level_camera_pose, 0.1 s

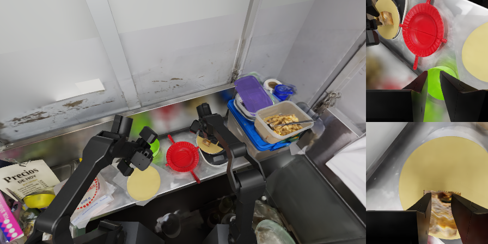R 114 739 479, 13 92 36, 86 8 -51, 20. L -154 617 334, 38 85 37, -59 53 -61, 15. Camera 814, -2 79 62, 100 3 0
R529685370513592536586508449020 L462654333538585537441553439015

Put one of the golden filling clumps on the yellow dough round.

R529685370513592536586508449043 L462654333538585537441553439017
